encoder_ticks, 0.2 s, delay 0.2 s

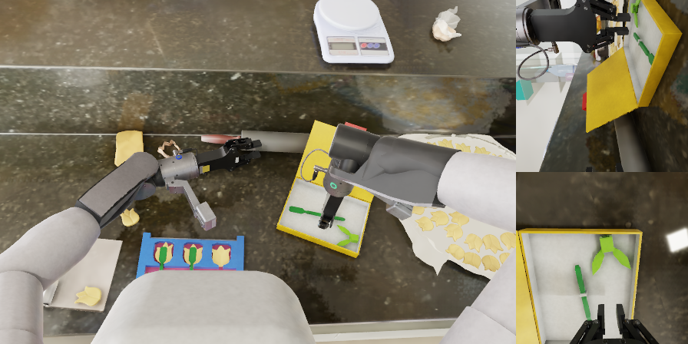R joints 124 41 -141 -98 -114 -53 -42, 411 -231 47, 0 1 -100, -92 40 1, 14. L joints -59 18 80 -47 40 -40 25, 573 -86 86, 31 -95 0, 0 0 -100, 29. Camera -7 11 846, 56 -11 -82, -6 -99 9
3464,2511,445,931,747,1441,1565,14,1373,2254,2955,1516,2499,1588,2337,29

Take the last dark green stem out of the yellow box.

3441,2539,457,976,601,1507,1452,13,1373,2254,2955,1516,2499,1588,2337,30
